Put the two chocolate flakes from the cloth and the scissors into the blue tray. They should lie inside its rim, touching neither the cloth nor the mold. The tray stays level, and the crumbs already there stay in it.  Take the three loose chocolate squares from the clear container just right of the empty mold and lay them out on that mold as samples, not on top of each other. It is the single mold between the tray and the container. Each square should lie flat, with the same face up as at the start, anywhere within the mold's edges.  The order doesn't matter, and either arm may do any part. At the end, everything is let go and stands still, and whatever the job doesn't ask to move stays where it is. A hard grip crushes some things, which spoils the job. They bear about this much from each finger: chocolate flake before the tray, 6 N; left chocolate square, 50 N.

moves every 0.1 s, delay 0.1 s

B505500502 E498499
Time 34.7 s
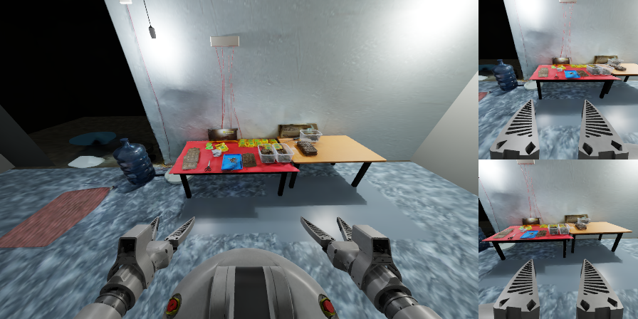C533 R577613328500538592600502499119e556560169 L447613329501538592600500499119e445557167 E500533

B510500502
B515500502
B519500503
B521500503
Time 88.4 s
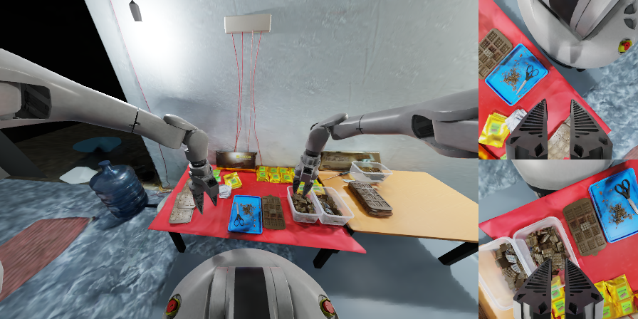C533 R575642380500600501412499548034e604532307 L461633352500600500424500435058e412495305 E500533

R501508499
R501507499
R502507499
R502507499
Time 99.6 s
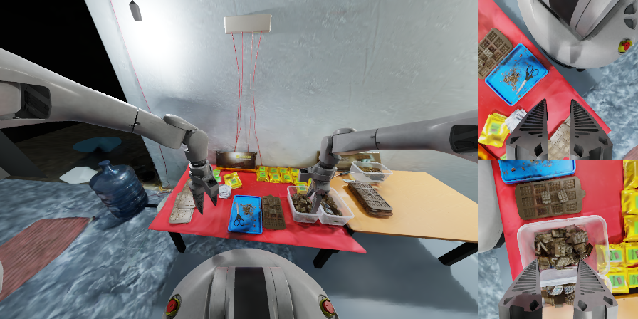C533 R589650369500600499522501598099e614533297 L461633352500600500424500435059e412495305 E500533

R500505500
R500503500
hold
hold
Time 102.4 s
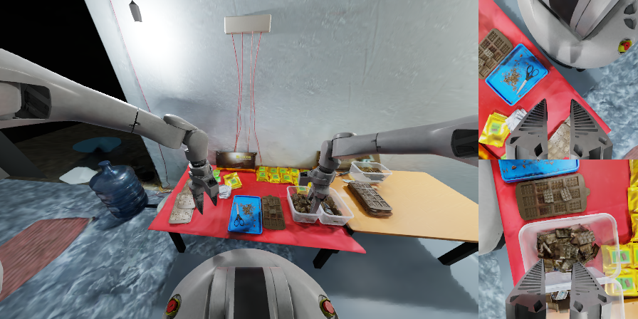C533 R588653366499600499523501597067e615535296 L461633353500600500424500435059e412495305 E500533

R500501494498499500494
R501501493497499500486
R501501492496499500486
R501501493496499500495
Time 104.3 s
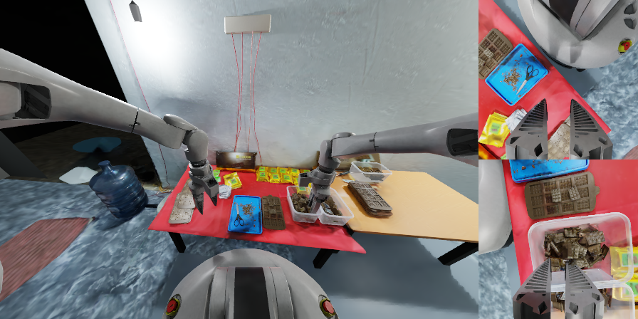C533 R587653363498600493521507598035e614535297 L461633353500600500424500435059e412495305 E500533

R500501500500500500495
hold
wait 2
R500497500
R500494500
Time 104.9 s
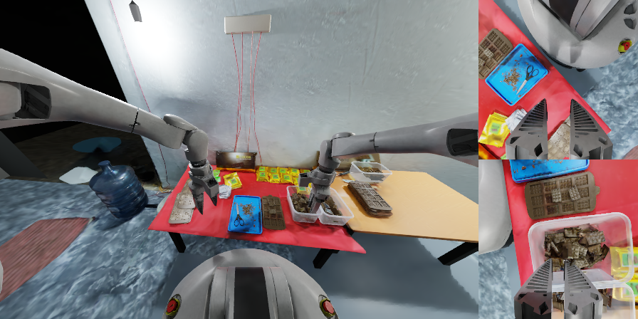C533 R587653363499600493521507598030e614534297 L461633353500600500424500435059e412495305 E500533

R500478501500501500495
R502463504500501500492
R498459506500500500494
R494461505
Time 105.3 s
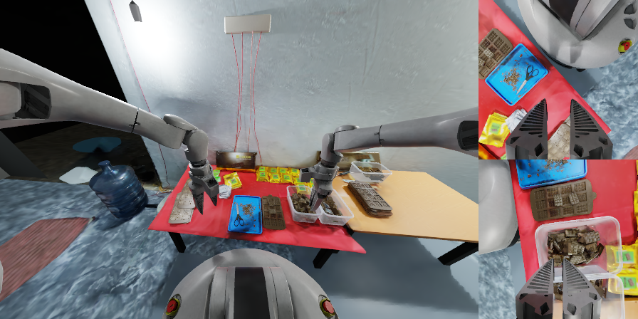C533 R587644362498600492521509597020e615531296 L461633352500600500424500435059e412495305 E500533

R480476501501499500500
R469489498
R462495497501498500500
R476497498
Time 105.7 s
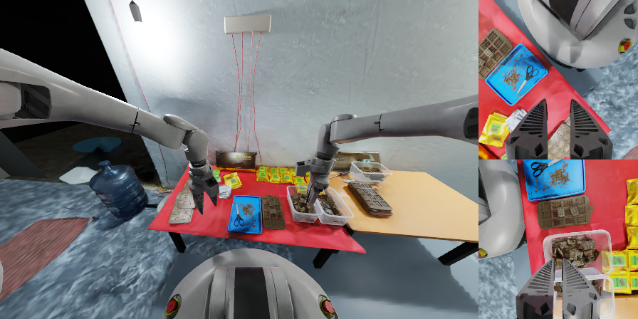C533 R578637362498600492520508598020e614526298 L461633352500600500424500435059e412495305 E500533

R476499496500498500500
R468499495
R462500494500498500500
R474500495
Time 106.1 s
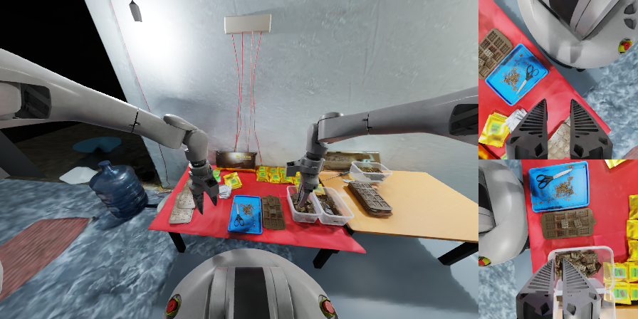C533 R566636360498600493518508598020e610526302 L461633352500600500424500435059e412495305 E500533

R474500495499498500500
R468500495
R463500494500498500500
R474501494
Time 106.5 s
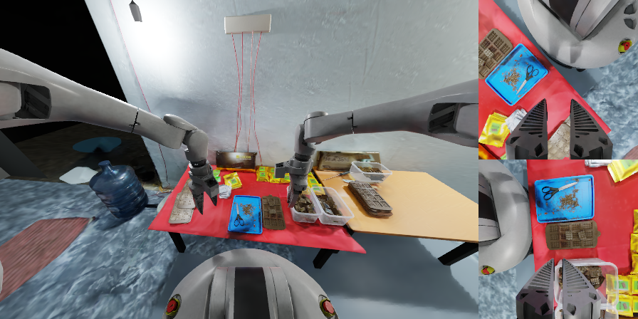C533 R555636359498600492516508598020e604526306 L461633352500600500424500435059e412495305 E500533

R475506494500498500500
R469510494500498500500
R471510493
R483521496499498500500
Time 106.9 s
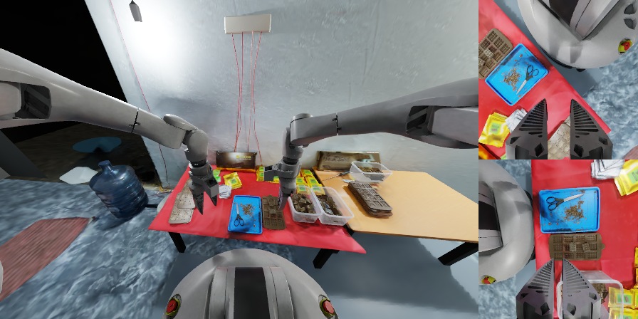C533 R543638356499600492513508599020e599529310 L461633352500600500424500435059e412495305 E500533

R491531498500498500500
R494534498500498500500
R496529498
R498524499
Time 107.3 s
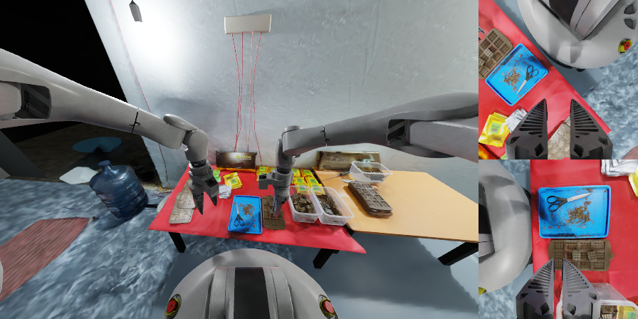C533 R540649356499600492511508599020e595535312 L461633352500600500424500435059e412495305 E500533

R500520499
R500516500500499500500
R500513500
R500510500
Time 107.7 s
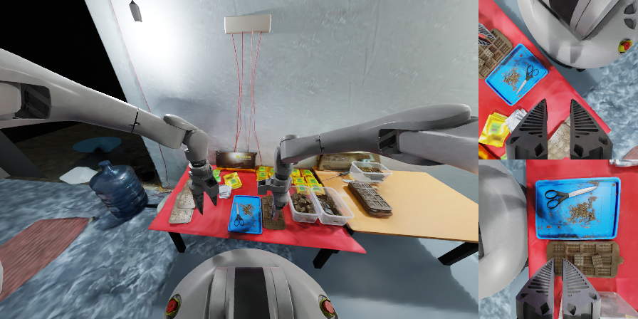C533 R539656355499600492510508599020e594540313 L461633352500600500424500435059e412495305 E500533

R500508500
R500507501
R500506501
R500506501
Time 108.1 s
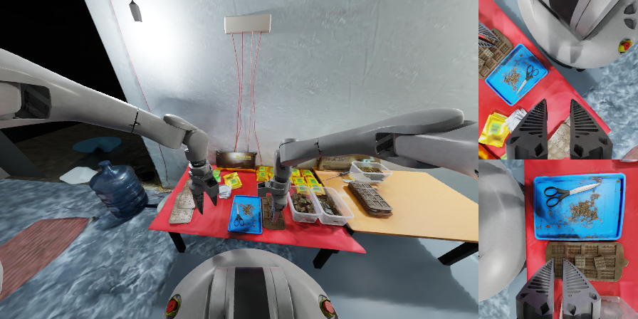C533 R539659355499600492510508599020e593542313 L461633352500600500424500435059e412495305 E500533

R500506501
R501506501
R501504501
hold
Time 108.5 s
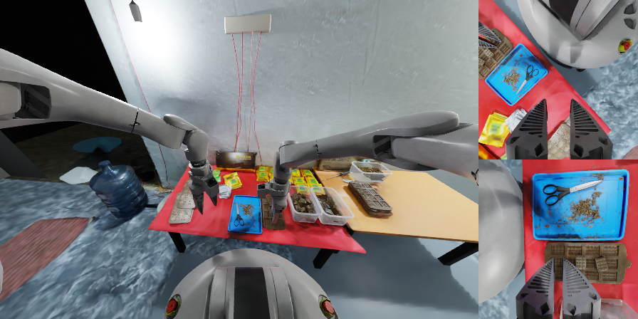C533 R539661355499600492510508599020e593543313 L461633352500600500424500435059e412495305 E500533

hold
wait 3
R500486501
R500472501
R501455504503503499500
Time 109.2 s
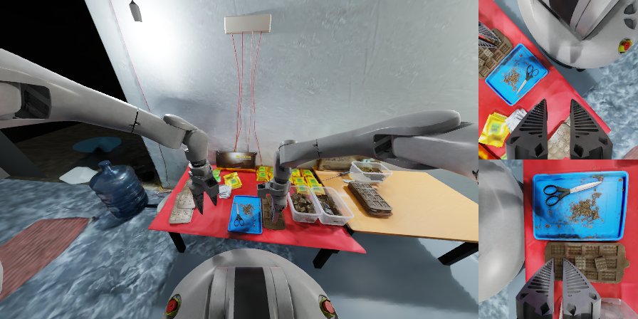C533 R539659355499600492509508599020e593541312 L461633352500600500424500435059e412495305 E500533

R500446507505506499500
R509450509505506499518
R519458509504506499518
R528474509502505500510
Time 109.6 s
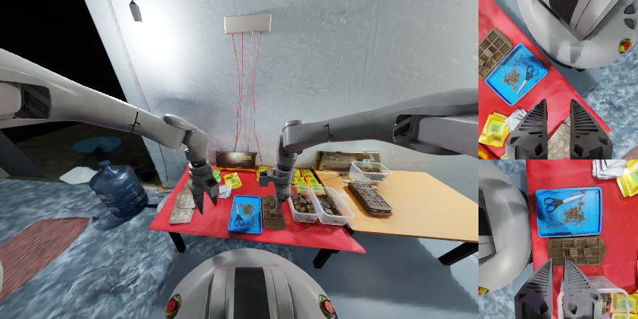C533 R542641357500600497516503599031e597532311 L461633352500600500424500435059e412495305 E500533

R533487507500504501500
R534493506499503501500
R533494506499503501500
R534495507499503501500
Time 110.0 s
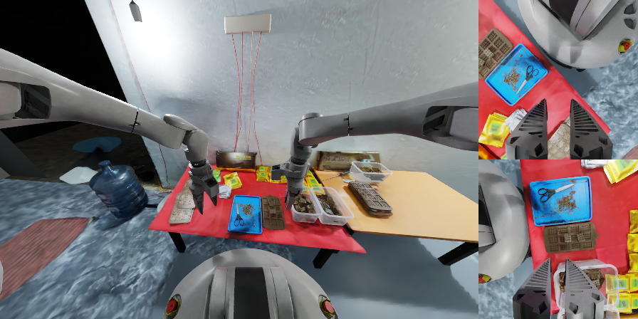C533 R555637359500600497520503598036e604528306 L461633352500600500424500435059e412495305 E500533

R535496507499504501500
R521496505
R522496505
R530497505499502501500
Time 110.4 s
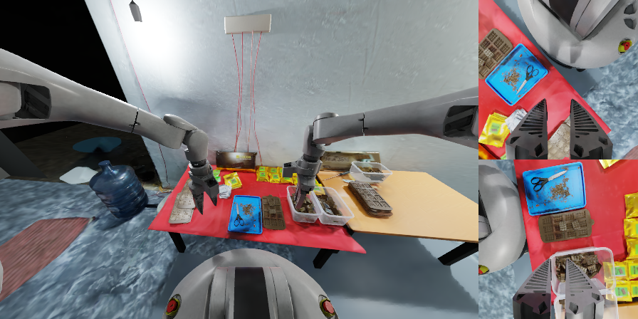C533 R567637361500600495524505597036e610527302 L461633352500600500424500435059e412495305 E500533

R535496506498504501500
R521496505
R521499505
R530502504499502501500
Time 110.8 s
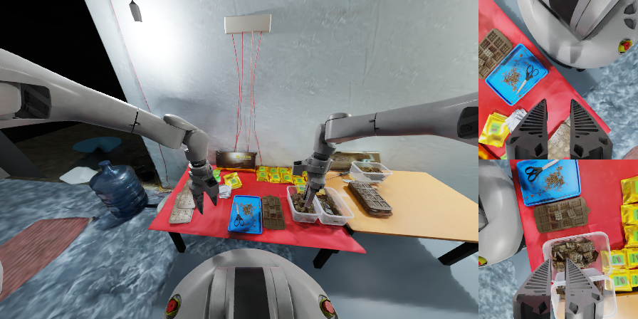C533 R578637362499600493526507596036e613527299 L461633352500600500424500435059e412495305 E500533

R527501504499503501500
R514510502
R505518499
R503520497
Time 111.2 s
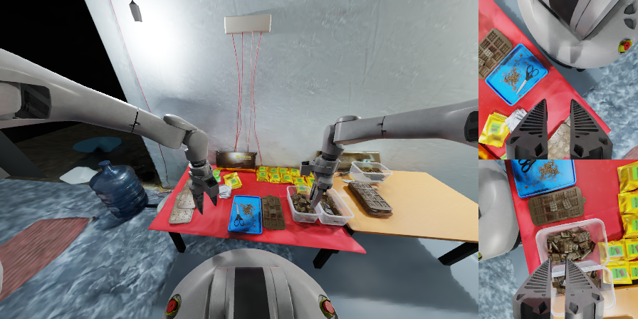C533 R586640364498600493528507596036e615528297 L461633352500600500424500435059e412495305 E500533

R501517497
R499514498
R497511498
R497508499
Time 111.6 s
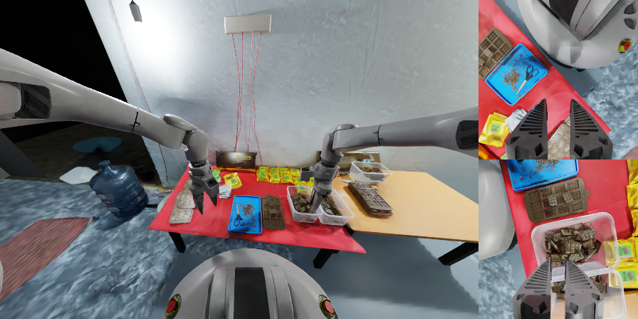C533 R587646363499600493529507596036e615532297 L461633352500600500424500435059e412495305 E500533

R497506500
R497504501
R496504500
R496504500
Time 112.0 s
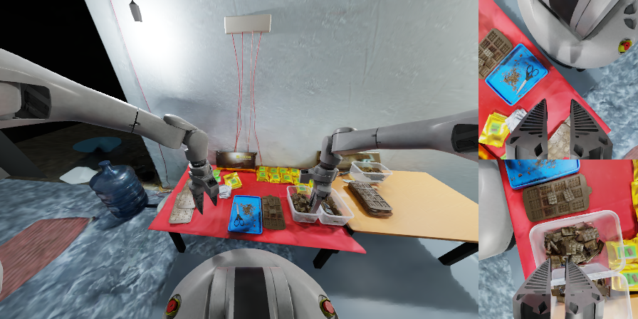C533 R587649362499600493529507596036e614533297 L461633352500600500424500435059e412495305 E500533

R497504500
R497503501
R497501501
R497499501
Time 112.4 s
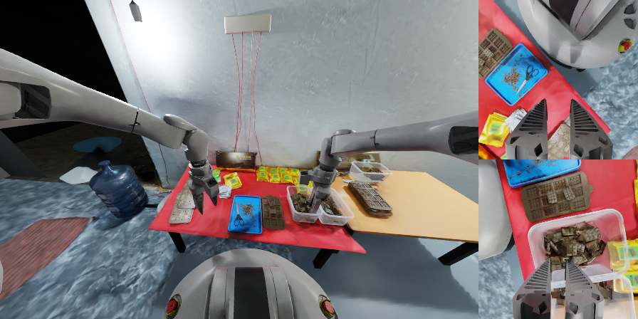C533 R587651362499600492529508596036e614534297 L461633352500600500424500435059e412495305 E500533

R497499501
R497499501
R498499500
hold
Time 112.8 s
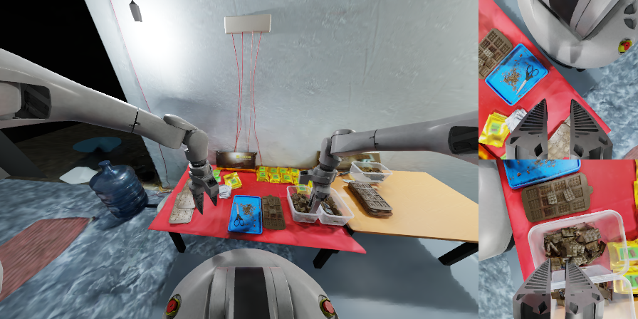C533 R587651362498600493529508596036e614534297 L461633352500600500424500435059e412495305 E500533

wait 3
R500501505501497500508
R501502509502494499507
R502502510503492499524
R503503507502492499522
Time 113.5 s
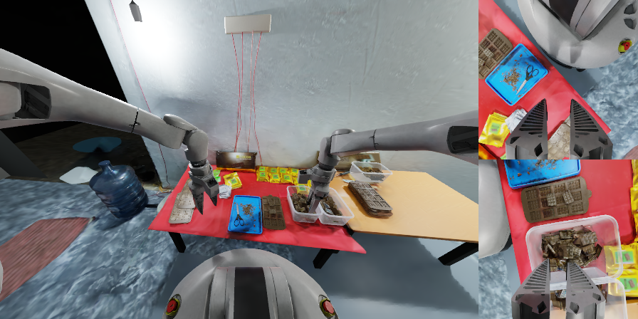C533 R586651365499600495523505597047e614534297 L461633352500600500424500435059e412495305 E500533

R503503506502494499512
R503502505501496499524
R502502505501496500522
R502502504501495500512
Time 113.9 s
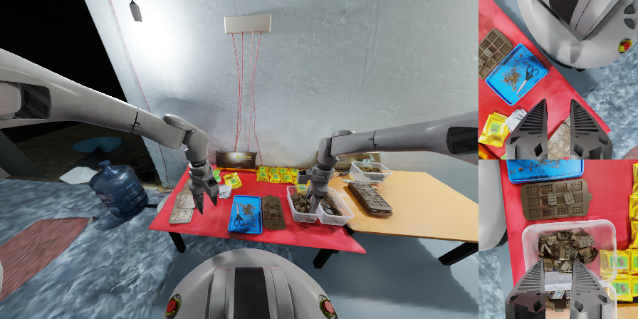C533 R586651368499600498516502599078e614534297 L461633352500600500424500435059e412495305 E500533

R503503502501496499500
R504503501501497499517
R503502502501497499517
R503501501500498499509
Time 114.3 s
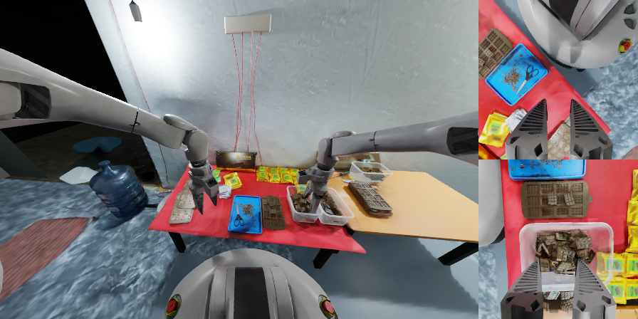C533 R587652370500600500511500599095e614534297 L461633352500600500424500435059e412495305 E500533

R502501500
R502501499
R502501499
R503501499
R503501498
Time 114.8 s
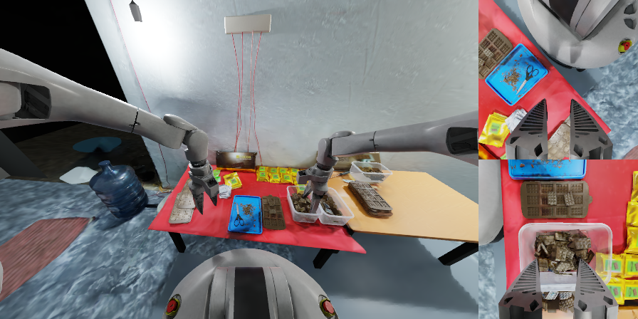C533 R587652370500600500510500600099e614534297 L461633352500600500424500435059e412495305 E500533

R502501498
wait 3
R500501499
R501502498
R501504499
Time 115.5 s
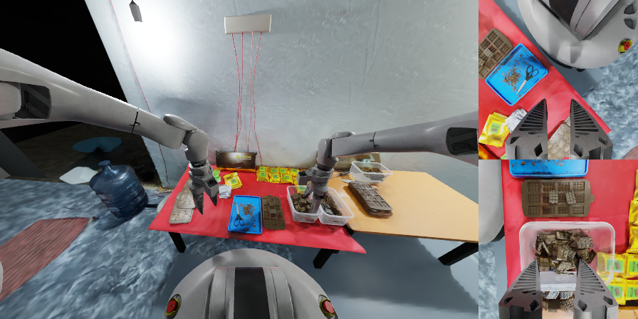C533 R587652369500600499509501600099e614534297 L461633352500600500424500435059e412495305 E500533

R501504501
R500505500
R500506500
R499505500
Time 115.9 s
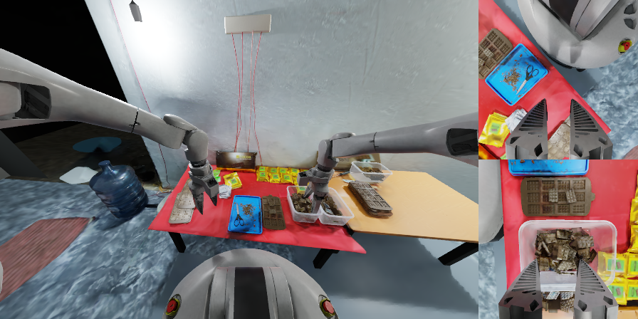C533 R588653369500600499510500600099e614534297 L461633352500600500424500435059e412495305 E500533

R499503500
R499502500
R499502501
R499502501
R499502500
hold
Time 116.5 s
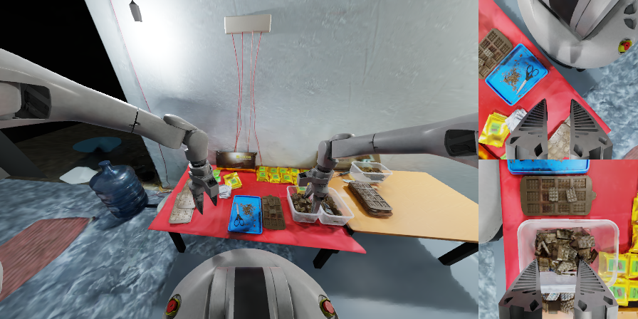C533 R588654369501600499510500600099e614535297 L461633352500600500424500435059e412495305 E500533

hold
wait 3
R499499497500501501486
R498499494500502501486
R500498494500502500480
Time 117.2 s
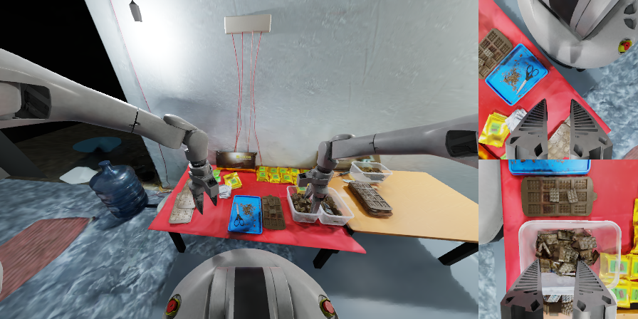C533 R587654368500600499510501599088e614535297 L461633352500600500424500435059e412495305 E500533

R500498494500502500487
R500499497500501500494
R501499497499501500487
R502499495498502500486
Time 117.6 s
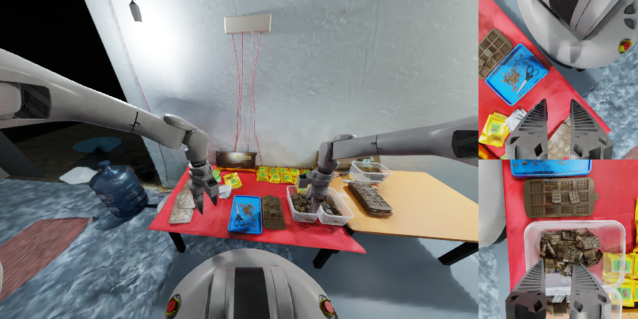C533 R586654366499600499512501599067e615535296 L461633352500600500424500435059e412495305 E500533

R502499496498502500493
R502499497497501500486
R501500495496501500486
R500501494496501500495
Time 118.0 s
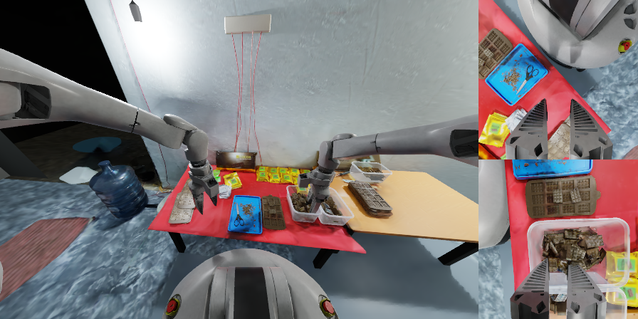C533 R587654364499600495514505599044e615535296 L461633352500600500424500435059e412495305 E500533

R500501496497501500500
hold
hold
hold
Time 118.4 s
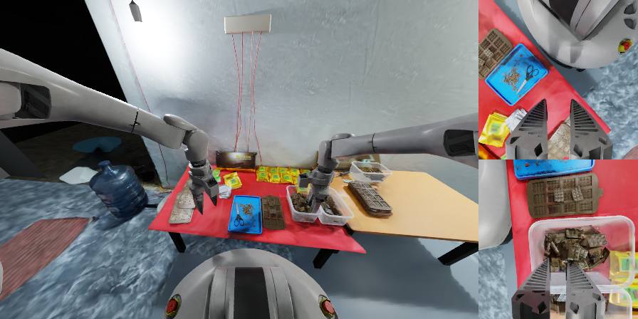C533 R587654363499600493515507599041e614535297 L461633352500600500424500435059e412495305 E500533

hold
hold
hold
R500500499500500500495
R500500499500500500495
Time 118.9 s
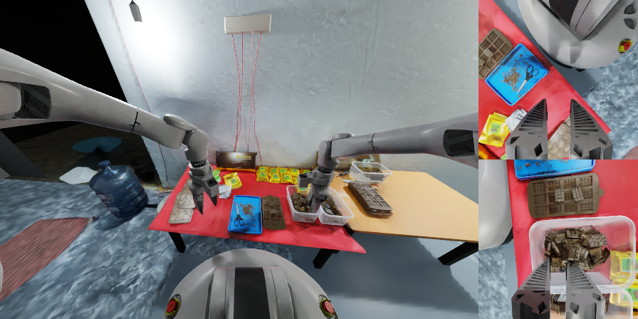C533 R587654363499600492515508599040e614535298 L461633352500600500424500435059e412495305 E500533

R500500500500500500491
R501500500500500500492
R501500500500500500494
R501500500500500500495
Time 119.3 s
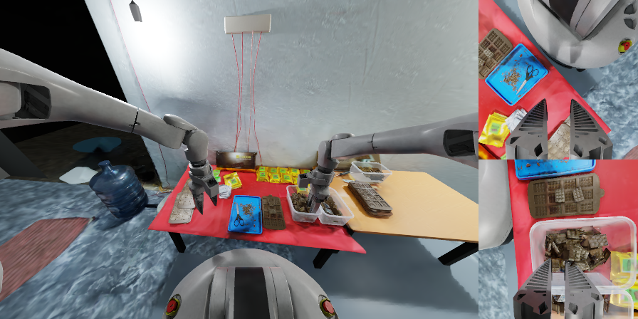C533 R586654363499600492515508599033e614535297 L461633352500600500424500435059e412495305 E500533

R500500500500500500495
R500497501500500500506
R500494501
R501479502
R501467503
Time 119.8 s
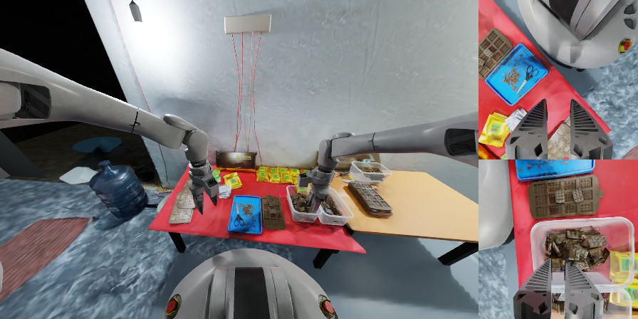C533 R586652363498600492515508599033e614534297 L461633352500600500424500435059e412495305 E500533

R503460506
R503459506
R503475504
R503491503
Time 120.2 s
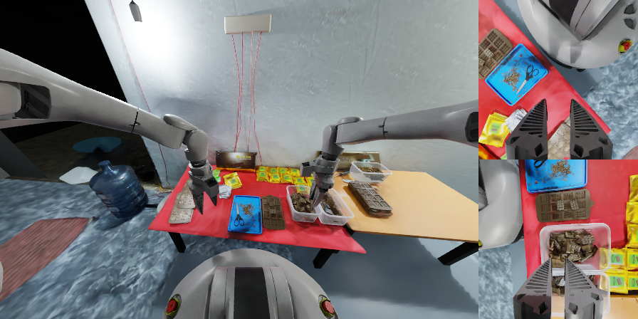C533 R586638364498600492515508599033e615528296 L461633352500600500424500435059e412495305 E500533

R503499500
R502500500
R502500500
R502501500
hold
R486500497
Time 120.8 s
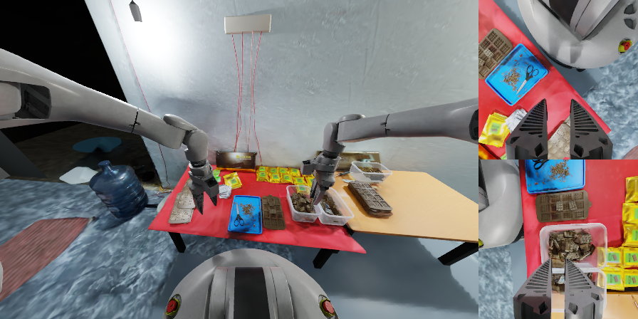C533 R587636364498600492515508599033e615527296 L461633352500600500424500435059e412495305 E500533

R471500494
R462499495500498500500
R473501496
R472502494
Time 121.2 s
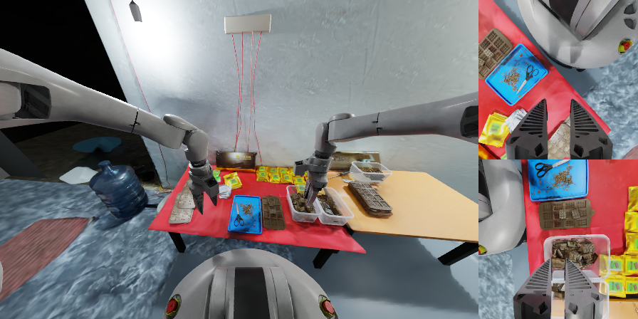C533 R577636363499600492514508599033e613526299 L461633352500600500424500435059e412495305 E500533

R466502493
R462502492500498500500
R473502494
R472502493
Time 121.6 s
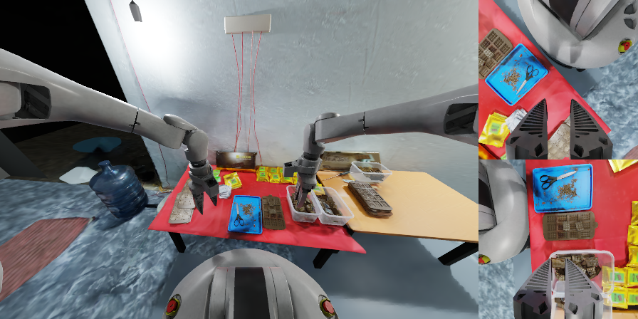C533 R565636360499600492513508599033e608526303 L461633352500600500424500435059e412495305 E500533

R466502493
R462503491500498500500
R473503493
R474507493
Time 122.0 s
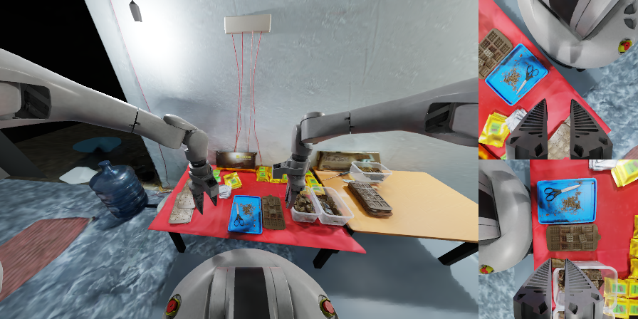C533 R553636358500600493512507599033e603526307 L461633352500600500424500435059e412495305 E500533

R468511493
R470513492499499501500
R481523494
R489533496499499500500
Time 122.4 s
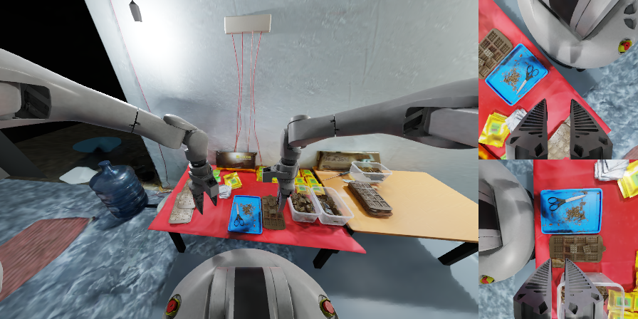C533 R543640357499600493511507599033e598530311 L461633352500600500424500435059e412495305 E500533

R491536495
R493531497
R495526498
R497521499
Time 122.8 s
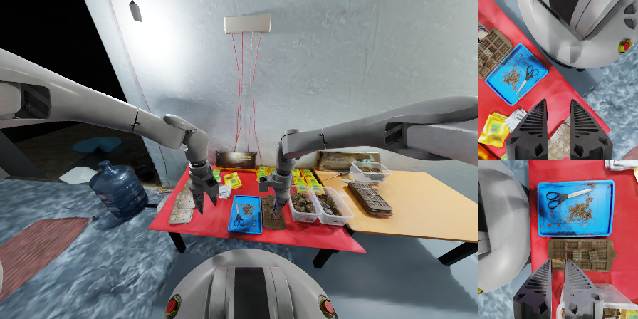C533 R541652356500600492510508599033e595537312 L461633352500600500424500435059e412495305 E500533

R497517499
R497514500500499501500
R498512499
R499511499
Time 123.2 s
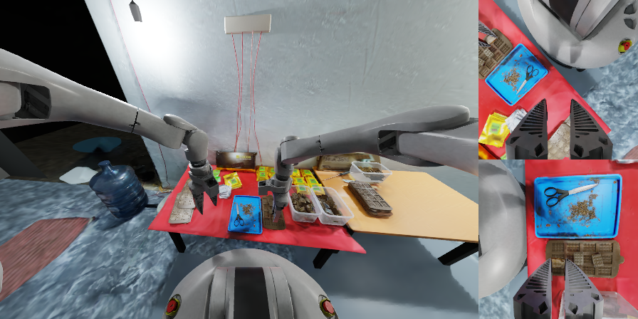C533 R540657356499600492510508599033e594540312 L461633352500600500424500435059e412495305 E500533

R499509499
R499508499
R499508499
R499508499
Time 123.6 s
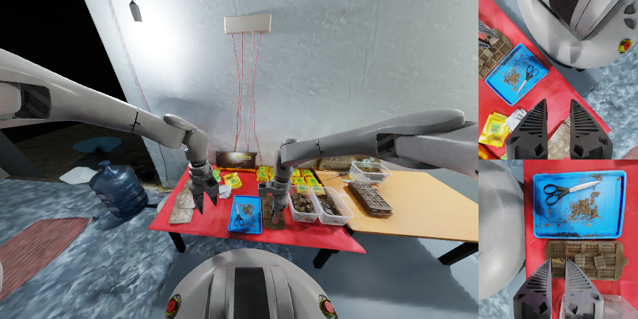C533 R540660356499600492510508599033e594542312 L461633352500600500424500435059e412495305 E500533

R499508499
R499506500
R499504500
R499503499
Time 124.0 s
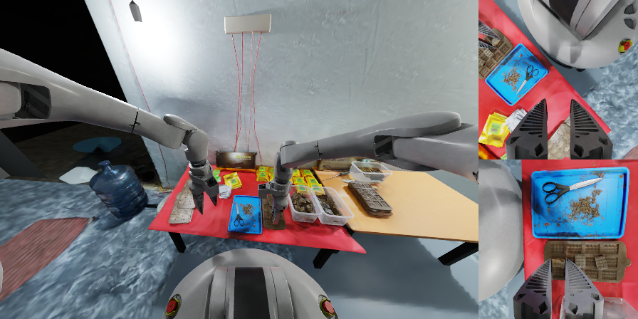C533 R540661356499600492510508599033e594543312 L461633352500600500424500435059e412495305 E500533

R499503499
R499502499
R499501499
hold
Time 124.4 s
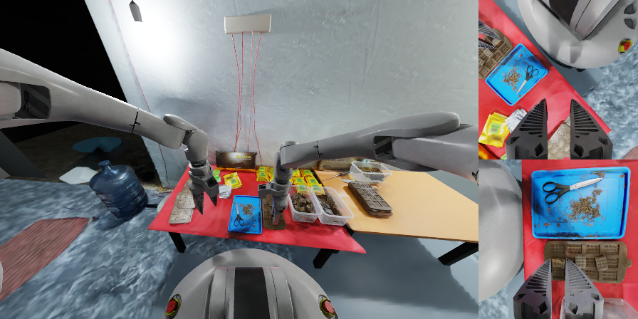C533 R540662356499600492509508599033e593543312 L461633352500600500424500435059e412495305 E500533

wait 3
R500501500500500500514
R500501500500500500509
hold
hold
